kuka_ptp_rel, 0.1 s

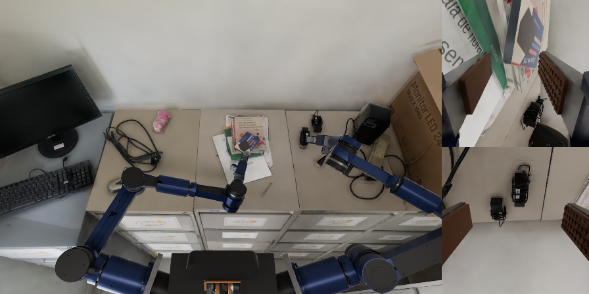R joints 25 7 -121 -96 -80 65, 527 -416 197, 57 -7 -82, 12 99 -1, 74. L joints -13 98 -73 146 -74 -9, 514 -107 67, 87 -23 -44, 43 -11 90, 42. Camera -91 -1 1134, 53 1 -85, 1 -100 -1

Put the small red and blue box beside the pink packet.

R: GRIP(75.4)
L: PTP_REL {A1 0.78, A2 0.48, A3 1.37, A4 0.65, A5 0.83, A6 0.30}
L: GRIP(41.3)
